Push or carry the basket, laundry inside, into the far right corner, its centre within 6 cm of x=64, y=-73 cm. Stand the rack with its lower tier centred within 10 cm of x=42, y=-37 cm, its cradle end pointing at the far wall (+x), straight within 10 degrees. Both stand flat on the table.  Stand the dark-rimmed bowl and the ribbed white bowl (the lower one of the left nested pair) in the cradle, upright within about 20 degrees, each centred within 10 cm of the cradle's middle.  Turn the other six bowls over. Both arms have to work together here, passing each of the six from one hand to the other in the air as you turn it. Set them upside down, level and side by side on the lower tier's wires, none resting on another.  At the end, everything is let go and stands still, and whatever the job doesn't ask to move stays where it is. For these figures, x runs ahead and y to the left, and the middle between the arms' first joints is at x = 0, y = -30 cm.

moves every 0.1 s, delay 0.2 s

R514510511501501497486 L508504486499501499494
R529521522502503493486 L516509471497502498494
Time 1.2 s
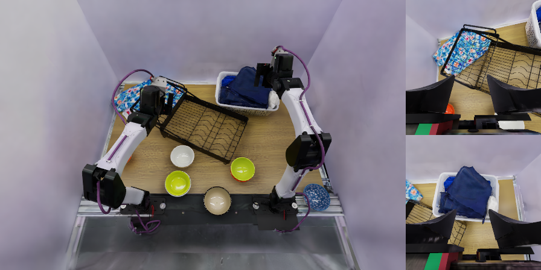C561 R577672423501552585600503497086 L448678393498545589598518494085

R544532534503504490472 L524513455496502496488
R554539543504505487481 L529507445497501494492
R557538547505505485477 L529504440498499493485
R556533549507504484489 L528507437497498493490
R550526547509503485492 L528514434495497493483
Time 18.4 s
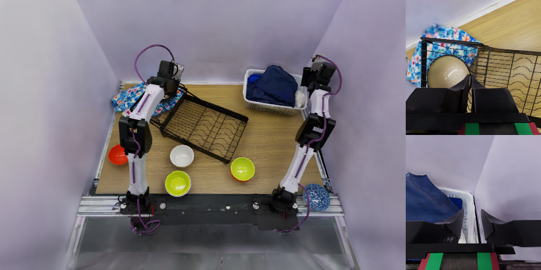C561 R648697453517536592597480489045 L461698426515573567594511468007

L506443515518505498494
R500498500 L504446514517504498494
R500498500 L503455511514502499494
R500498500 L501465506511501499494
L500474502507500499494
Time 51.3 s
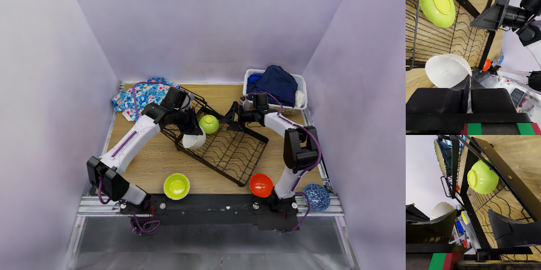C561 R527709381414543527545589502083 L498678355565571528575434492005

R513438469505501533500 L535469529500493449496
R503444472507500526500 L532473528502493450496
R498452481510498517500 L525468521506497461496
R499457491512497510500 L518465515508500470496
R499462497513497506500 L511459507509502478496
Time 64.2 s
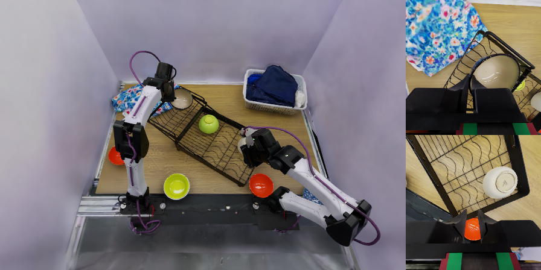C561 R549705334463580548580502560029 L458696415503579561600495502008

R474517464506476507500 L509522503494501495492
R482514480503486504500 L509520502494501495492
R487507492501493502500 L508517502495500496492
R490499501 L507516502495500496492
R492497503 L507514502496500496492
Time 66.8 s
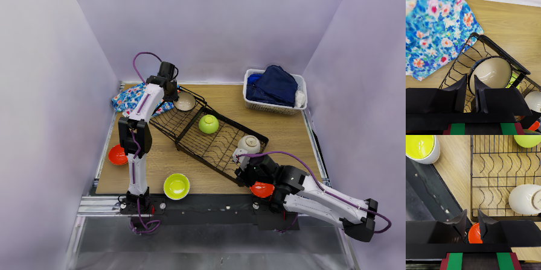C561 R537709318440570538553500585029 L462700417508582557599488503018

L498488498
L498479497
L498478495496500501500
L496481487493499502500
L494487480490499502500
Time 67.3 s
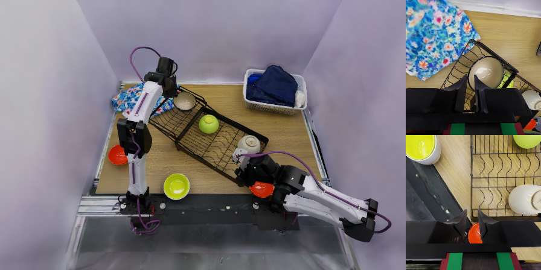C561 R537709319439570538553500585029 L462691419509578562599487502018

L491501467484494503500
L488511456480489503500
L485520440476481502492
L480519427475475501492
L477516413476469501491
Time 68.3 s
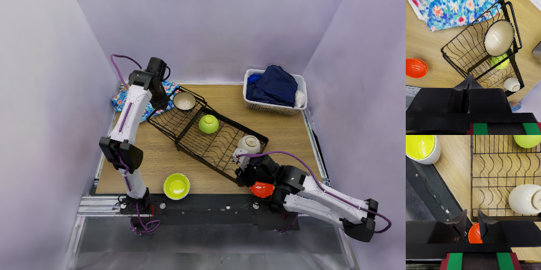C561 R537709318439570538553500585029 L454676383494590543590486542000

L484552444481473504500
L488552459485478504500
L491538476489486505500
L493527488492492505500
L494516496495496505500
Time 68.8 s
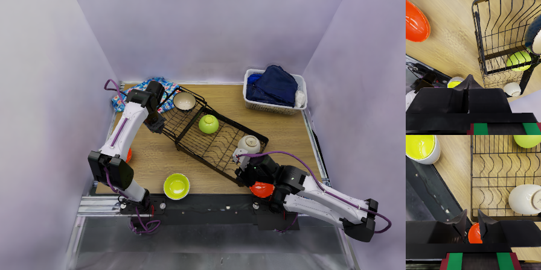C561 R537709318439570538553500585029 L449690360485596522571495571000

L494514495495498505500
L493514493494499506500
L493514492493499506500
L494513492493499505500
L495510494494500504500
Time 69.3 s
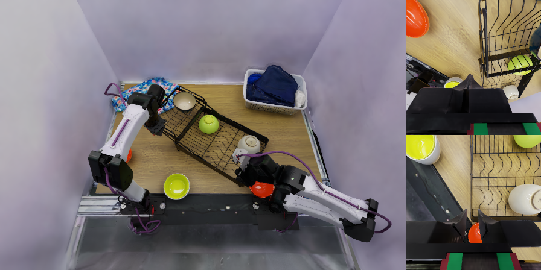C561 R537709318439570538553500585029 L449692360484596521567495574000

L496509494494500503500
L498507495495500502500
L499505497497500501500
L500502498
hold
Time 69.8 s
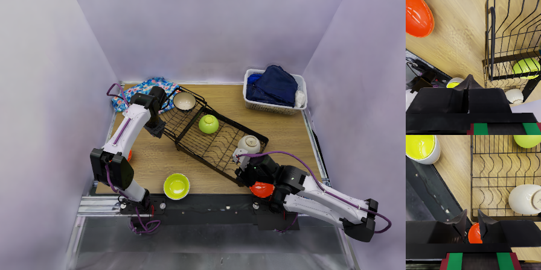C561 R537709318439570538553500585029 L447695359480597516566501575000

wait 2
R497512498 L502504504
R495524497500502501500 L503509508
R495533497 L505513513
R498542498 L506516517
R499535502 L507514520
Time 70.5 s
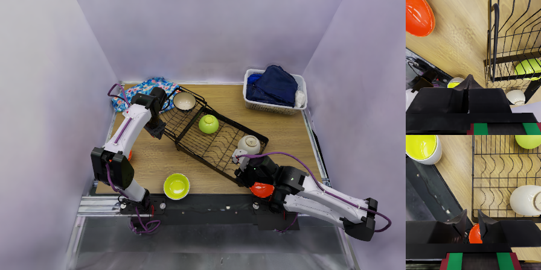C561 R536711317438570537552501585029 L447696358479597514567503575000

R498527503 L508511519503500500500
R497517503502501501488 L508507519504500500500
R497513503502501501488 L508503519504501500500
R498510502501501500482 L508500519505500499500
R500511501501501500490 L507496520505500499500
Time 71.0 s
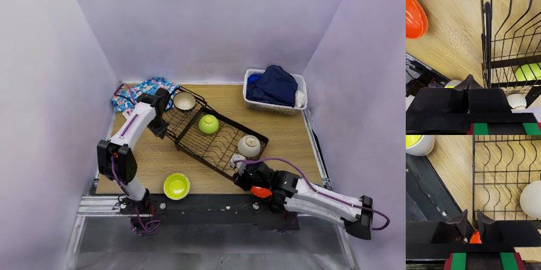C561 R536720317439570537553502585021 L449702362478597512567506574000

R500512500500502499492 L511492529510500497500
R499513500 L514490538513500496500
R495510499500504499500 L516489546516501494500
R491507499499505499500 L517488552517501494500
R486507500499508499500 L519487558518502493500
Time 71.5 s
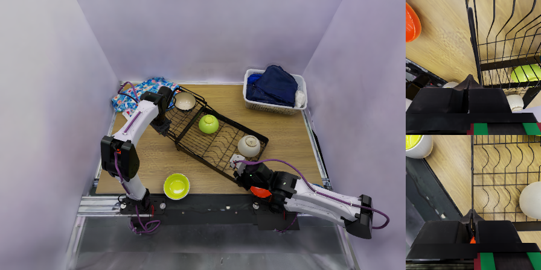C561 R535721318439569540555500584003 L452702367479597515567503574000

R483506500498510499500 L523484569521504491500
R480504501498512499500 L523486571520506491500
R478502501498514500500 L522486570519507492500
R475501502497516500500 L522487568516508493500
R472500503497517501500 L522488566515509494500
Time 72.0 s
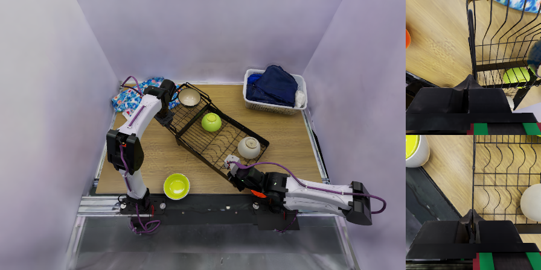C561 R530723318444569546562498578004 L455702379480595523569497572000

R469499504497518501500 L523488566514512495500
R467499505497518502500 L524489564513514496500
R466499506497518503500 L526488562514517497500
R466500508497519504500 L528488560515520499500
R465499509497519504500 L531488557517522500500
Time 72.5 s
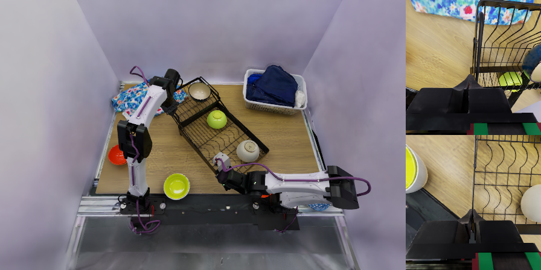C561 R519723321456570556577497564004 L459702397482593531577493564000

R464499510497520504500 L535487557519524502500
R464499513497520504500 L540487556520525502500
R466498514498520503500 L545487556521526502500
R467498516498520503500 L548488554521526500500
R468497518498520504500 L550488552522526499500
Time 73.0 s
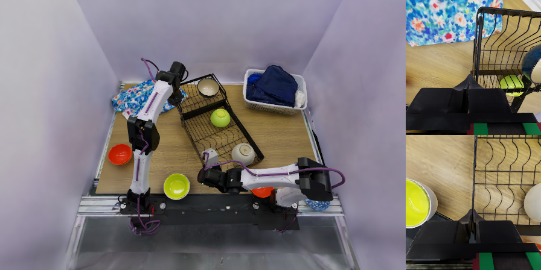C561 R506724325468570563589501545004 L464701412483588545589494545000

R470498519498519504500 L551488549522525498500
R472497520498519504500 L553488546522525498500
R474498520498518504500 L554488543521525497500
R475498521499517503500 L555488541520525496500
R478498520499516503500 L555489536518523495500
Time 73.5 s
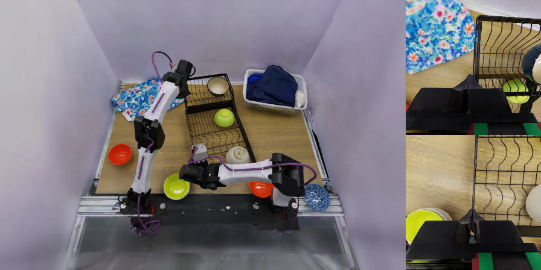C561 R494724331480570568597503525004 L472700425490578562597495522000

R480498519499514503500 L554490532517523494500
R483498517499512503500 L552491526515521493500
R486499515499511503500 L550492522513520493500
R489499511499508502500 L546494517510518493500
R492498509500507502500 L542496514508516492500
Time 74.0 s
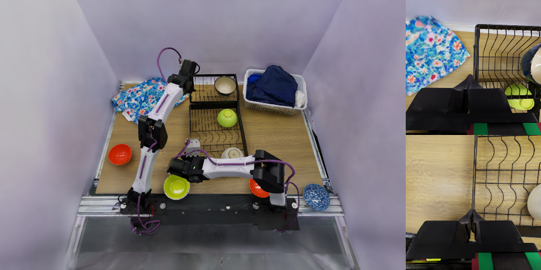C561 R486724337490570571600505508004 L480699434498568573600497505000

R495498506500505502500 L539497510506514492500
R497498505500504501500 L537497507505512492500
R497497505500503501508 L524497506505510494500
R497496505500502501508 L512498505504507495500
R498488504500502501517 L500499503504505497500
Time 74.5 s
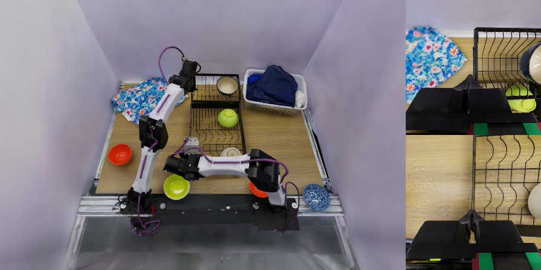C561 R485724339494570571600506503004 L482699436502565576600497500000

R500479503500501500511 L490494500503503498500
R502468502500501500512 L482486499503502499500
R507461502500501498505 L475467506508500499500
R509462502 L469454510512498499500
R511465502 L463451511513497499500
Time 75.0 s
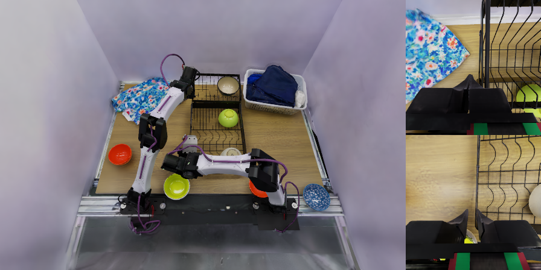C561 R482720340493570571600509502024 L479711433500571570600501499000

R511474501 L473452512513498499500
R512479500 L485455513513499498500
R512482500 L496459513513501498500
R510482501 L499461512512501497500
R509481502 L500462512512501497500
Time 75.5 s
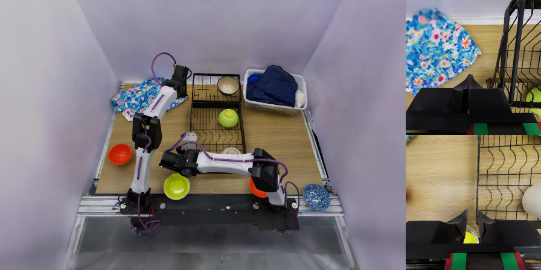C561 R482715340494570571600507502025 L469709433495571570600504503000

R509481502 L500461511512501497500
R507483501 L501463510511502497500
R505487501 L502470508509501498500
R504496502 L501484505505501499500
R503503502 L501499503
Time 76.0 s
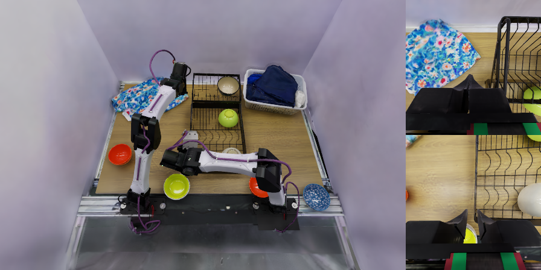C561 R484711339493570571600508502025 L469701435497566575600502502000

R502506502 L500509501
R501505502 L500510500
R501505501 L500510500
R500505500 L500510500
R500505500 L500509500
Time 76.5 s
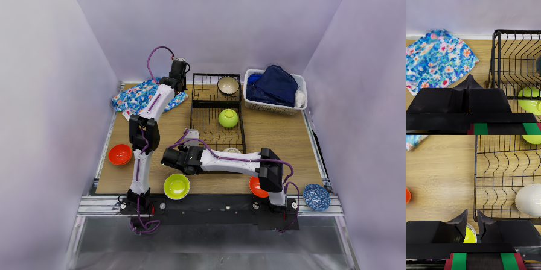C561 R484709340493570571600509501025 L469697436498562578600501502000

R500505500 L500509500
R500505500 L500509500
R500505500 L500508500
R500505500 L500507500
R500505500 L500504500
R500504500
R500504500
R500503500
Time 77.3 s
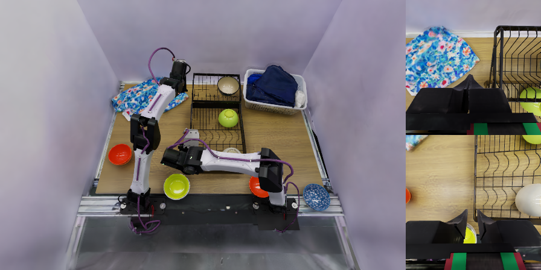C561 R484709340493570571600508501025 L469699436498564577600502502000

hold
hold
hold
L490501485497498500514
L480503471495497500507
L468505453491495501508
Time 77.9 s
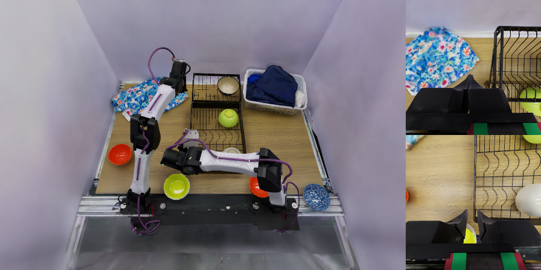C561 R484710340494570571600507501025 L469699436498564577600502502000

L462494444492494500500
L459479441494493499509
L458477437494492498507
L457486431492492499511
L456497427489492499506
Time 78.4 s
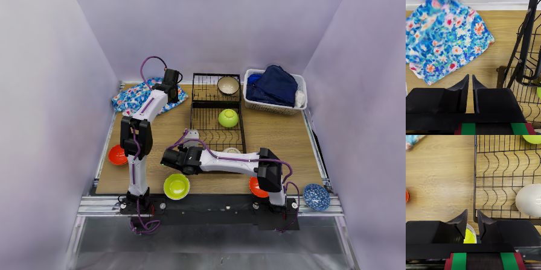C561 R484710340494570571600508501025 L456705419491574566600506506012

L455504424487492500510
L455506424486492500506
L455506423486492500508
L456506422485493500500
L457506422485493501500
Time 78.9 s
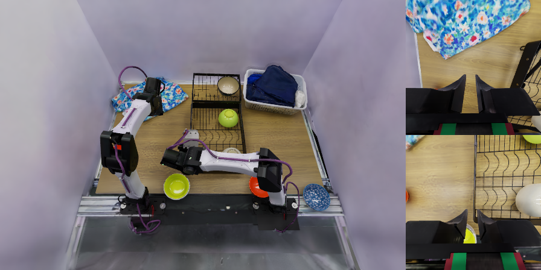C561 R484710340494570571600507501025 L437704395484582555598508517026

L458508422484494501500
L460511424484495501500
L463514427484496501500
L470521438486498501500
L477526448488500501500
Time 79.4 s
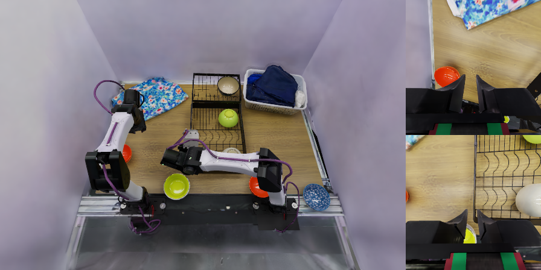C561 R484710340494570571600507501025 L418705370477589539595513527029

L489522465492501500500
L497514480495502500500
L502504492
L503501495
L503501495
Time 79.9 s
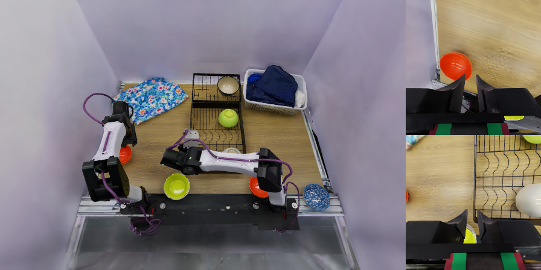C561 R484710340494570571600507501025 L410712356475593527594517528029

L503501495
L503501495
L502502496
L501502498
hold
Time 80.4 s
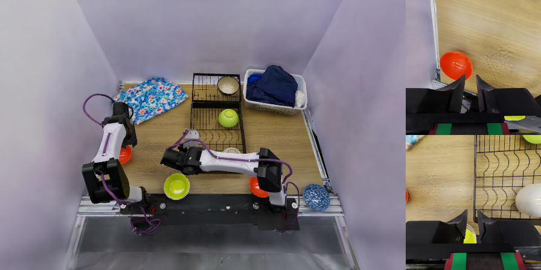C561 R485710340494570571600507501025 L410712355475593528595517528029

hold
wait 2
R505496506497497509508 L499510499
R510492512495495517508 L498519498
R514484518492493528516 L497525497
R506465523492492539511 L497525500
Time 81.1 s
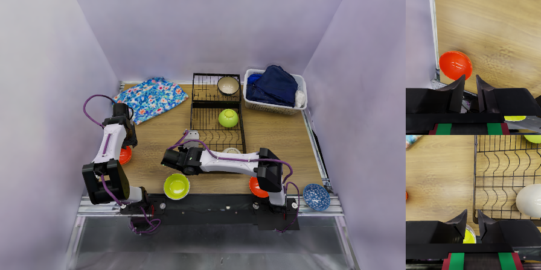C561 R486713340494571570600507502030 L410713355476593527595517528029

R497454524492489548519 L496520504
R492455522492486551512 L495516505
R492460520491483552520 L495512505
R491460519491481552513 L495511504
R491456517493480553518 L496509503
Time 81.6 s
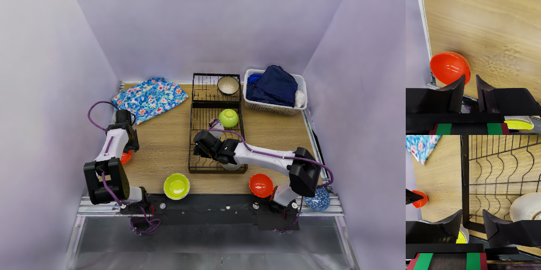C561 R499711350467571563590543500055 L410721353476593528595517527029

R490450515494479555510 L497508501
R492445513495479556509 L498507500
R495441513496479556500 L498506499
R493440511497479554500 L498506499498500499471
R493446508498479550500 L498506498498499499471
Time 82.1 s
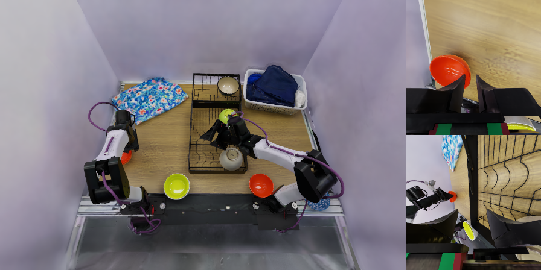C561 R505707362430550551556582496076 L410722355475592530595517527029

R486453501499480542500 L501494498498500498482
R482454496501482536500 L503481497499500497500
R484456491504485526500 L513469493500500491500
R490461490506489518500 L522458491501501485500
R494466489506491512500 L536452488504502476496
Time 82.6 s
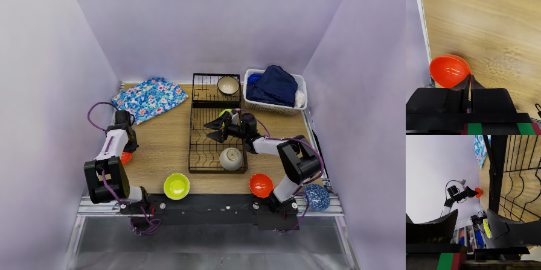C561 R503700370410516541514599492076 L410722354478593528595515526005

R495473490506492508500 L549450483505502468496
R495479491505493506500 L562452482505503460496
R496481491504493505500 L571453483504504455496
R496483493504494504500 L578452490504504452496
R497487495503496503500 L581449496504504450496
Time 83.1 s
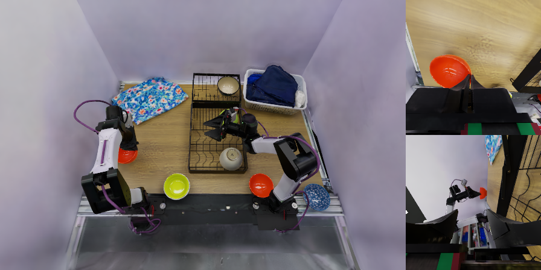C561 R501695369408506538504600494076 L421708351506594533596485523005

R497490498503497502500 L583446505505504449496
R498492500502499501500 L585442511507504449496
R498494501 L586440519507505449496
R499498501 L584439527508505449496
L578442531507504451496
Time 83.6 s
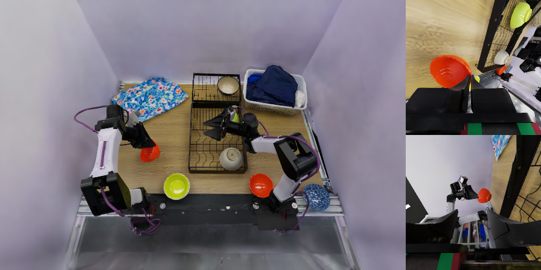C561 R500691367406502533501600497076 L446696351554577535576438519005

L573446534506504453496
L565447536506504456496
L559447538506504459496
L540455528506504470496
L524462517506504480496
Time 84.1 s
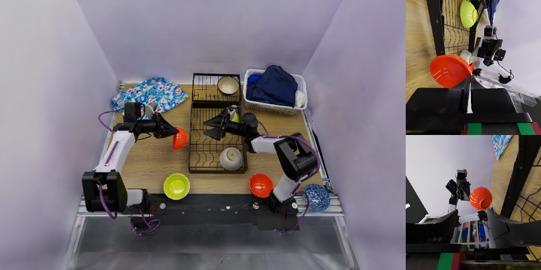C561 R500691367406502533501600498076 L472685362584539537537408514005

L512468507506503488496
L507476501505503492496
L506484498503504495496
L505488496502504496496
L505491495501504497496
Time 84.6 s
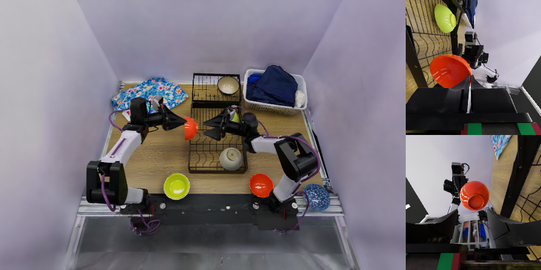C561 R500691367406502533501600497076 L479677369590521539519402510005

L504493496501503498496
L503495497
L501497499
hold
hold
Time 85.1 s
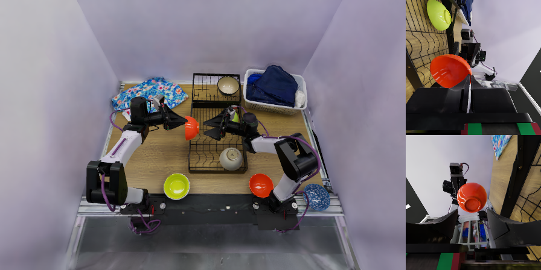C561 R500691367406502533501600497076 L480675368591518536516402509005

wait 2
R496499498501502501500
R492498498501505501500
R487498497501505501500
R486497497501505501500
R489499500500504501500
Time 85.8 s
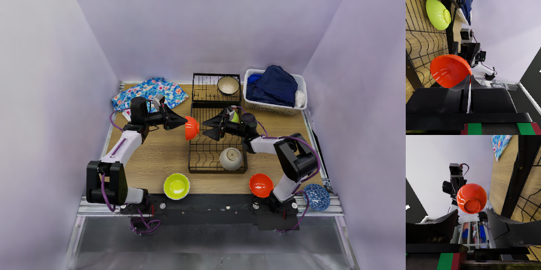C561 R498691367406502535501600497076 L480675368592518536516402509005

R492500503500503501500
R494500504
R495500504
R496501503
R497503502
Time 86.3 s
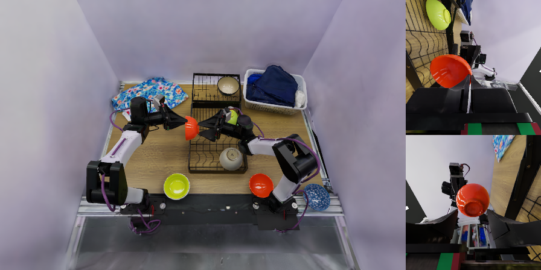C561 R494690366407501537501600498076 L480675368592518536516402509005

R498504502
R498504502
R499504502
R499504502
R499505501
R499505501
R499503501
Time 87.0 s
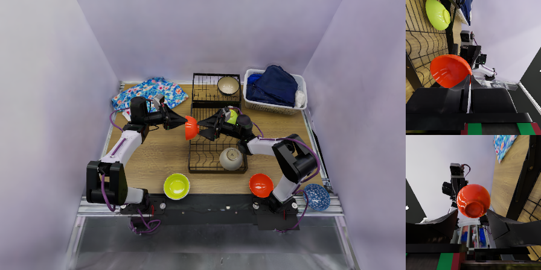C561 R493689366407501538501600499076 L480675368592518536516402509005

hold
hold
hold
hold
hold
